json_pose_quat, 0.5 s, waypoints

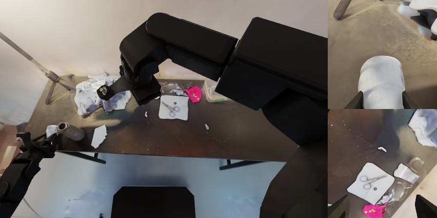R 468 -17 264, 8 15 -98, 83 53 15, 65. L 399 395 31, 88 1 -48, 1 -100 0, 34. Camera 229 -97 659, 43 2 -90, 1 -100 -2
{"right": {"position": [0.468, -0.017, 0.264], "rotation": [0.001, 0.474, 0.876, 0.087], "gripper": 0.065}, "left": {"position": [0.399, 0.395, 0.031], "rotation": [0.004, -0.859, -0.005, -0.512], "gripper": 0.034}}

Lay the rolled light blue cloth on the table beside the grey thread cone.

{"right": {"rotation": [-0.002, 0.478, 0.874, 0.086], "gripper": 0.066}, "left": {"position": [0.399, 0.392, 0.028], "rotation": [0.003, -0.859, -0.005, -0.512], "gripper": 0.028}}
